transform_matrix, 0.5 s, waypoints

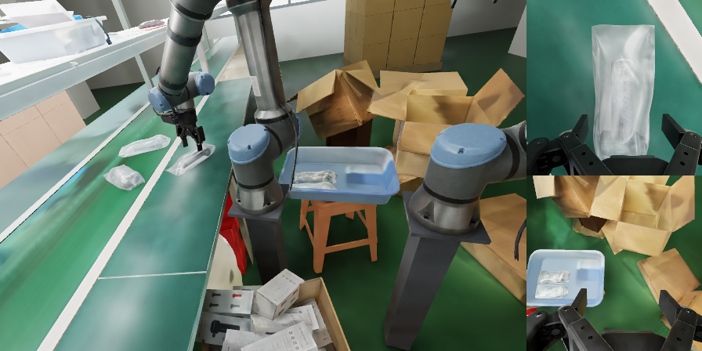R 371 -306 435, 50 2 -87, 1 -100 -1, 87. L 223 606 54, -17 5 -98, 34 94 -1, 88. Camera -568 -6 543, 75 30 -58, 27 -95 -14
right matrix: 0.868 0.014 0.497 0.371 0.008 -1.000 0.015 -0.306 0.497 -0.010 -0.868 0.435; gripper: 0.087
left matrix: -0.924 0.343 -0.169 0.223 0.339 0.939 0.054 0.606 0.177 -0.007 -0.984 0.054; gripper: 0.088

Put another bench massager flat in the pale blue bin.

left matrix: -0.924 0.343 -0.171 0.216 0.339 0.939 0.053 0.608 0.179 -0.009 -0.984 0.013
